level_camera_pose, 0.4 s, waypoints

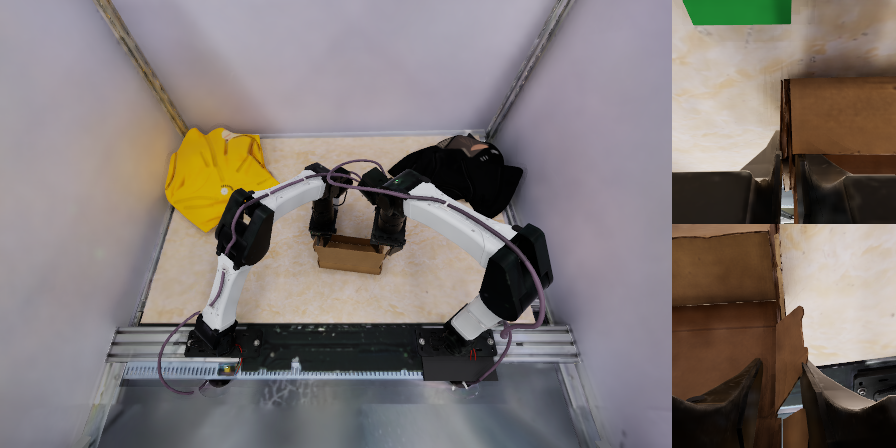R 105 727 327, 2 99 10, 98 0 -21, 29. L -67 822 385, -3 99 -16, 99 0 -14, 7. Camera 855, -3 87 49, 100 3 0
R526682332502599510598500479029 L483706346497599484599500486007

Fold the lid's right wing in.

R525687336496597476599501489028 L483706346497599484599501486000
